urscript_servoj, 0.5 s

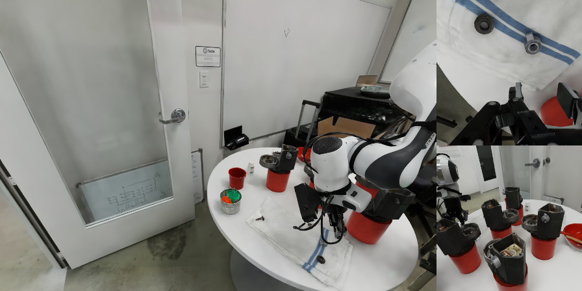R joints -25 65 44 -116 -70 122 -155, 413 152 88, -22 -26 -94, 68 -73 4, 40. Camera 333 716 607, 71 -53 -46, -59 -81 2
servoj([-0.4354, 1.1263, 0.7615, -2.0205, -1.2260, 2.1325, -2.7077])
rq_move(133)

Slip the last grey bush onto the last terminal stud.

servoj([-0.4599, 1.1935, 0.7427, -1.9965, -1.3251, 2.2292, -2.7326])
